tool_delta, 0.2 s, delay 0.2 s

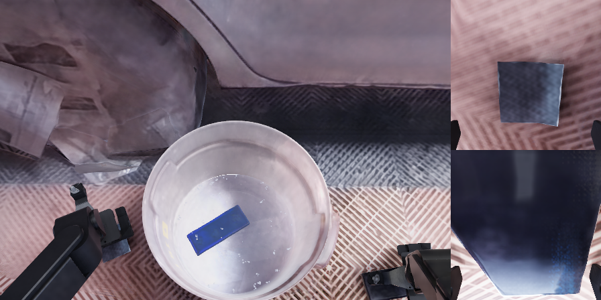R 430 879 78, 31 95 -3, 1 3 100, 98. L -275 827 169, -5 99 10, 92 1 40, 99. Camera 896, 0 91 42, 100 0 0

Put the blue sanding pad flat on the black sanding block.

R499500499500500500502 L500500500500500500501
